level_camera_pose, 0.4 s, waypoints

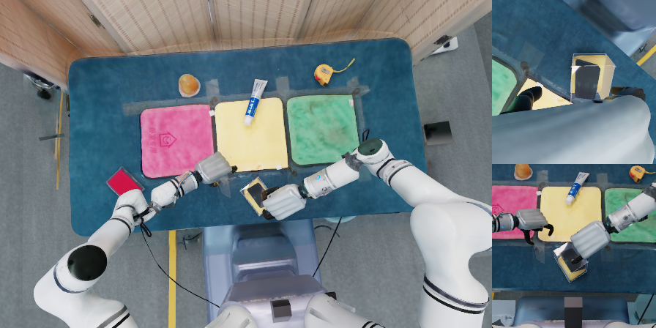R 98 724 -28, 0 100 0, -76 0 -65, 92, tips -13 76 143, -18 152 150, -26 80 94, -40 82 78, -56 83 70. L -77 810 43, 29 88 -38, 80 0 60, 64, tips 15 86 134, 31 140 147, 28 78 83, 42 83 73, 66 78 80. Camera 884, 0 99 12, 100 0 0
R525681243500600500424500435092t500500500i500500500m500500500r500500500l500500500 L481702261529588462580500560064t500500500i500500500m500500500r500500500l500500500

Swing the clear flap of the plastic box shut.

done
